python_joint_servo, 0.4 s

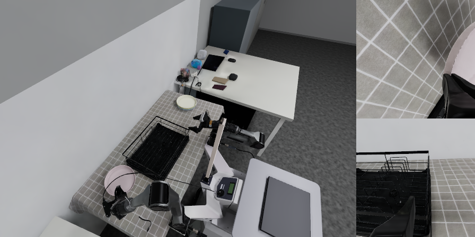R joints 5 0 0 -1 22 3, 177 -280 167, 95 11 -31, 10 -99 -4, 100. L joints 27 98 -46 -57 42 20, 337 333 78, 44 -40 -80, 60 -53 60, 3. Camera -91 502 1101, 30 -61 -73, -89 -45 1
right.servo_j([0.091, -0.005, 0.004, -0.017, 0.388, 0.056])
right.gripper.move(0.100)
left.servo_j([0.467, 1.708, -0.806, -1.000, 0.737, 0.340])
left.gripper.move(0.003)

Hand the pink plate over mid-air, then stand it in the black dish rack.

left.servo_j([0.493, 1.668, -0.833, -1.016, 0.810, 0.349])
left.gripper.move(0.000)
